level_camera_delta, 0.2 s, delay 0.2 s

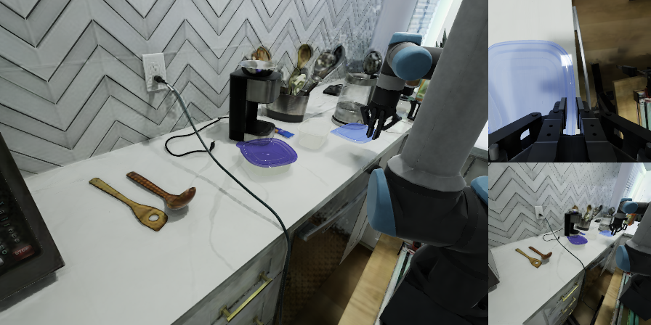R 453 366 790, 0 100 0, 63 0 -77, 11. Camera 477, 3 54 84, 100 -5 0

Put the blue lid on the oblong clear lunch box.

R500491502501500500489
